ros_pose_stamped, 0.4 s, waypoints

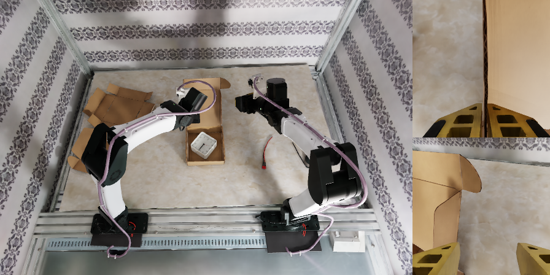R 419 -156 187, 70 51 -50, 46 -86 -23, 45. L 397 65 126, 64 6 -77, 6 -100 -3, 1. Camera -169 -28 936, 49 2 -87, -1 -100 -2
right_pose: {position: {x: 0.4193, y: -0.1556, z: 0.1870}, orientation: {x: -0.851, y: -0.155, z: -0.451, w: 0.219}}
right_gripper: {position: 0.0447}
left_pose: {position: {x: 0.3974, y: 0.0652, z: 0.1263}, orientation: {x: -0.940, y: -0.022, z: -0.339, w: 0.023}}
left_gripper: {position: 0.0012}

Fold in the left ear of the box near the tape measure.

right_pose: {position: {x: 0.4275, y: -0.1544, z: 0.1993}, orientation: {x: -0.846, y: -0.229, z: -0.378, w: 0.297}}
right_gripper: {position: 0.0453}
left_pose: {position: {x: 0.3974, y: 0.0653, z: 0.1263}, orientation: {x: -0.940, y: -0.022, z: -0.339, w: 0.023}}
left_gripper: {position: 0.0000}
